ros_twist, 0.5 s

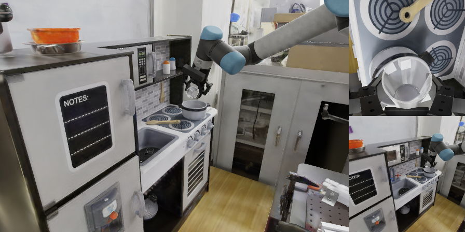R 710 -121 142, 37 -24 -90, 93 7 37, 48. Camera 232 745 440, 51 -77 -39, -83 -56 0

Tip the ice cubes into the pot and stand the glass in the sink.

twist: {linear: {x: 0.077, y: 0.273, z: -0.083}, angular: {x: 0.86, y: -0.16, z: -0.21}}
gripper: {position: 0.008}
